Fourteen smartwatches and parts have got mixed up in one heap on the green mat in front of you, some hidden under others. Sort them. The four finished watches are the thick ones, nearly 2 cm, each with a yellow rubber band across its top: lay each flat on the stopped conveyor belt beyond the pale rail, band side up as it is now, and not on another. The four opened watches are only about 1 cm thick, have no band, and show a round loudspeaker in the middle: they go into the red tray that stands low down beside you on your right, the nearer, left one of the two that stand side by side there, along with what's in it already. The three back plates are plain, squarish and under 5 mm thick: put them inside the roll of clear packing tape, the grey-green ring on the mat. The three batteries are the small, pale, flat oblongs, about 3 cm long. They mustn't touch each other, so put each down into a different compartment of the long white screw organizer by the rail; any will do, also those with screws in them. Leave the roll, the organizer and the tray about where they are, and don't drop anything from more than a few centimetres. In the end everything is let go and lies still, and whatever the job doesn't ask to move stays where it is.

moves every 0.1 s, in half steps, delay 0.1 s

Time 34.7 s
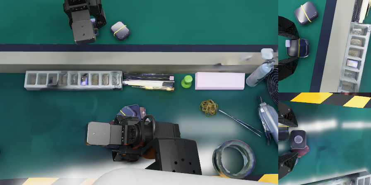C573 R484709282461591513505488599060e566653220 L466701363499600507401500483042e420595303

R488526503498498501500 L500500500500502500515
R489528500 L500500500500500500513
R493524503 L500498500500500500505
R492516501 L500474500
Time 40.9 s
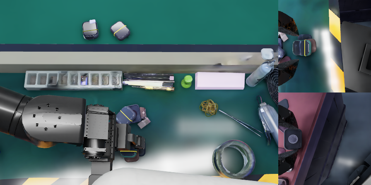C573 R624791177525597495469513594050e601641178 L493706276519598499402519504056e402610289

hold
hold
R503500497
R503500497
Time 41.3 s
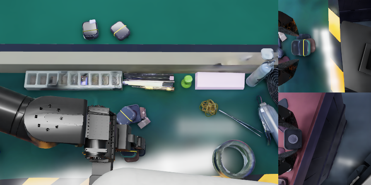C573 R624791177525597495469513594050e600641179 L493707276518598499402518505056e402610289

hold
hold
hold
R500500500500500500515 L500514500499502498500
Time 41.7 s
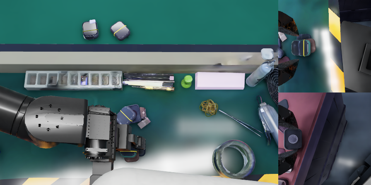C573 R624791176525597495469513594050e600641179 L493707276518598499402518504056e402610289

R500500500500500500515 L503528501
R500498500500500500512 L502532499
R500498500500500500505 L503526497
R502474499 L503518497
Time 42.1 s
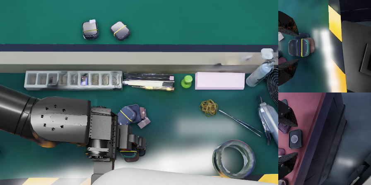C573 R624791176525597495469513594063e601640178 L494712276519598499402519505056e404612289

R502452499 L501514497
R496414512 L500506500500502500489
R485386527 L497498499500502500489
R472388561500490506500 L500496500500500500476
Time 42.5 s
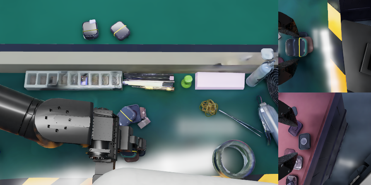C573 R625781176526596494469514594063e609632175 L494714276519598499402519505054e405613289

R459402587500480511500 L500498500500500500482
R454416611503478512500 L500498500500500500488
R455422613502480510500 L500498500500500500488
R451422614504480509500 L500490500500500500488
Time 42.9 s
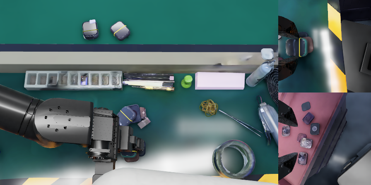C573 R617758193520598495456513589063e620613173 L494714276519598499402519506043e404613289

R449418611504480509500 L500482500
R446412601501480508500 L501468502
R442408598503478507500 L501458502
R438402587504478509500 L503454501
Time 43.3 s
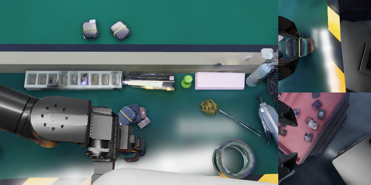C573 R606741213514599497443511581063e623605175 L494709276518598498402518506043e403611289

R435398575502480510500 L501454502e481490490
R433396570502480510500 L501472502e486496491
R431394569504480509500 L503492501
R429398569503480507496
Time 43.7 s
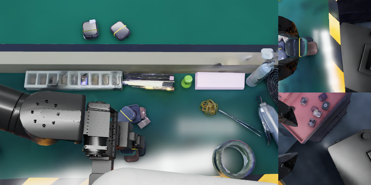C573 R592721227507600498431506572063e625600176 L494702276519598499402519506043e401609288

R425400571503478507500
R418410580504478511500
R414420586504478511500
R410434592503480514500e487570563
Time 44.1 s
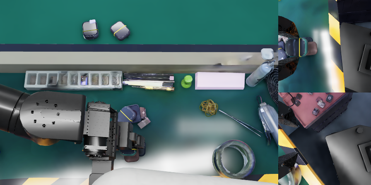C573 R576702240501600499421502561060e625602182 L494702276519598499402519506043e401610288

R405444596505484517500e480578573
R406464598506488519500
R404474599505486517500
R412480593503488514500
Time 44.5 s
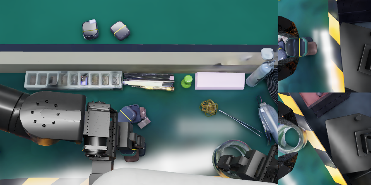C573 R556692259489599500414490551060e621615198 L494702276519598499402519506043e401610288

R419484588503488514500
R442490564502490510500
R461492543500494506500
R482496520
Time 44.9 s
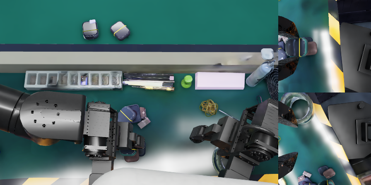C573 R541690274480598500412482544060e614623214 L494702276519598499402519506043e401610288

R494500507
R499500498
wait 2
L483494526501498502490
L468488554501496502490
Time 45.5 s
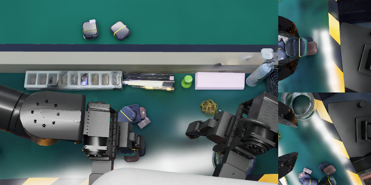C573 R540689276479598500412481543060e613624216 L494702276519598498402519506043e400609288

L454478594504492505490
L441474612505490507490
L438472624507490506490
L437474622505490507490
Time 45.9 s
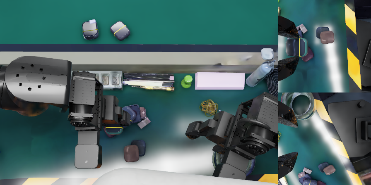C573 R540689276479598500412481543060e613624216 L485699290515599499401515503043e395602286

L439476621505488507490
L436478620505488507490e490492491
L435482618503490507490e497498497
L435486618502490506490
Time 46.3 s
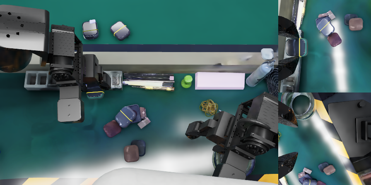C573 R540689276479598500412481543060e613624216 L470694316509600501401509496043e392597284

L437490618502490506490
L437492618502490506490
L439496617505490507490
L439496617505490507490
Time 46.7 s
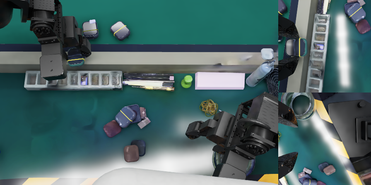C573 R540689276479598500412481543060e613624216 L456693339504600502401505490043e396597288

L444502608503490507490
L446506603503490507490e561522538
L468524565501494504490e550528528
L487540531
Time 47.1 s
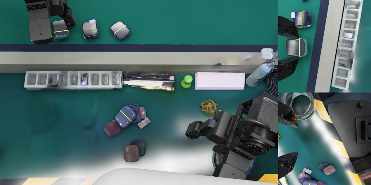C573 R540689276479598500412481543060e613624216 L445694359499600504401500484043e405599294

L497538508
L499528503
L500516500
L502506499
